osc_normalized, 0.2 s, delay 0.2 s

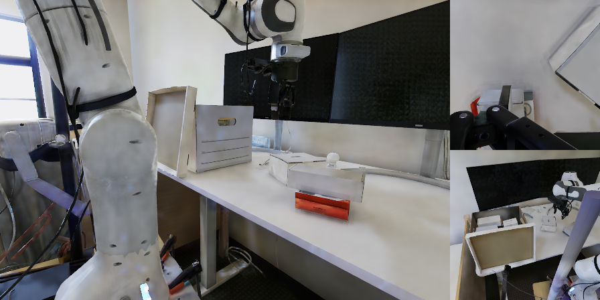R 463 45 218, -1 3 -100, 94 34 0, 87. Camera -60 -428 253, 54 82 -19, 83 -55 0

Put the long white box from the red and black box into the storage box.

[-0.013, -0.286, -0.160, -0.005, -0.008, 0.012, -1.00]
